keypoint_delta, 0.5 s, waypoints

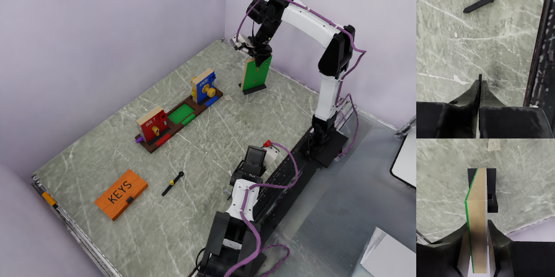R 195 723 829, -35 93 -9, -38 -5 92, 20. L 146 882 418, 23 75 62, 80 22 -56, 4. Camera 939, 0 84 54, 100 0 0

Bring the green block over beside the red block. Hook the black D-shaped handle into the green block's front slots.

R454522423503497494510500453 L500500500496499503504501497
